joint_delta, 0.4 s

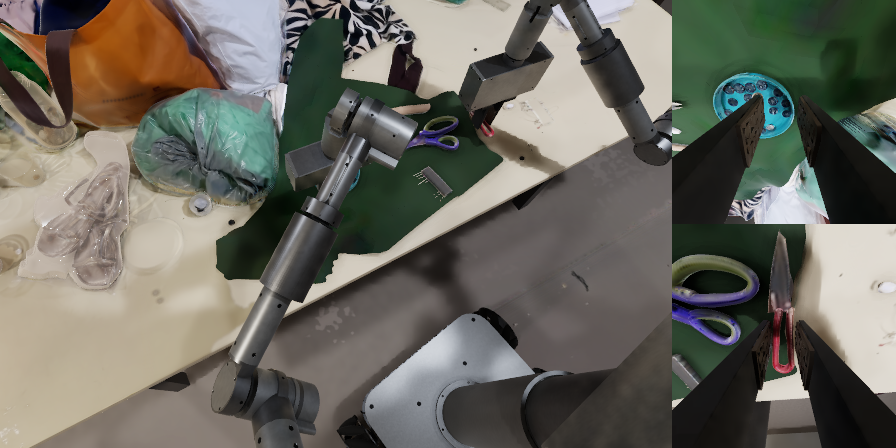R joints 132 -94 -79 -89 18 126 32, 531 -294 58, 0 0 -100, -26 -97 0, 20. L joints 29 104 -58 -74 -29 99 130, 607 67 68, 25 -6 -97, 23 97 0, 28. Torso joints 227. Base. Camera 271 297 750, 33 -25 -91, -60 -80 0

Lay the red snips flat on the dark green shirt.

R513482491506488501523493 L510488496488493508513501
